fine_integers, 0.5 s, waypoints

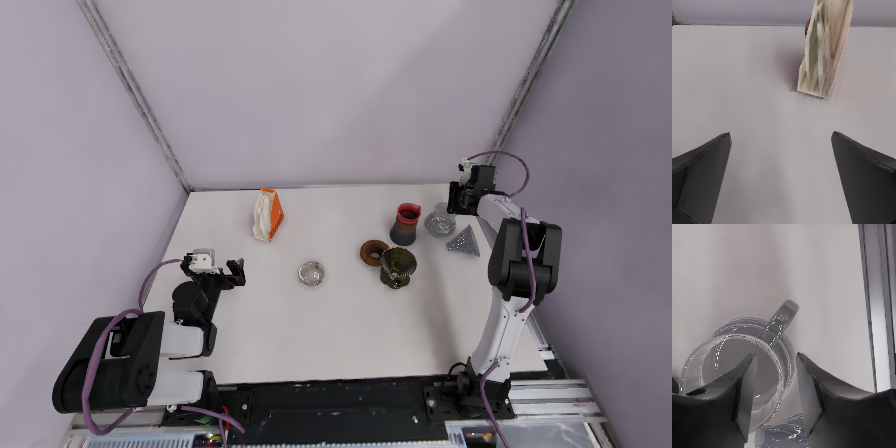R 550 -403 95, 74 -7 -67, -10 -100 -1, 34. L 341 315 113, 100 -2 -4, -2 -100 3, 86. Camera -118 1 808, 65 0 -76, -2 -100 -1
54968,-40331,9455,28385,-1414,12610,3427,34063,31513,11292,22341,89,21553,8600

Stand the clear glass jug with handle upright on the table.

54586,-40215,8399,28360,-1713,12435,3403,34065,31512,11298,22338,88,21555,8600
